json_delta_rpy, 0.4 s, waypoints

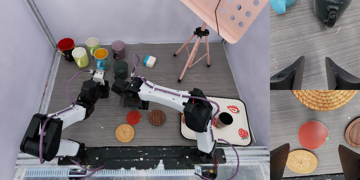R 230 30 95, 38 -4 -92, -13 -99 -1, 86. L 353 192 85, 87 -26 -43, -26 -96 5, 38. Camera -172 10 951, 50 2 -86, -1 -100 -2

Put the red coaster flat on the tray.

{"right": {"position": {"x": -1.0, "y": 0.9, "z": -0.2}, "rotation": {"roll": 0.3, "pitch": 0.4, "yaw": -0.1}}, "left": {"position": {"x": -76.3, "y": 57.3, "z": -14.2}, "rotation": {"roll": 4.2, "pitch": 18.5, "yaw": 8.0}}}
